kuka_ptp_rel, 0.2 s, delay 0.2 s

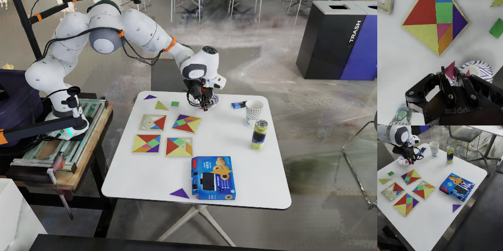R joints -12 42 28 -100 -17 136 -5, 640 175 60, -3 11 -99, -44 89 12, 28. Camera 650 -979 920, -6 76 -65, 100 8 0

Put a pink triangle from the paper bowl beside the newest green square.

PTP_REL {A1 -2.75, A2 -2.78, A3 -1.94, A4 -3.93, A5 7.34, A6 1.13, A7 9.55}
GRIP(26.0)
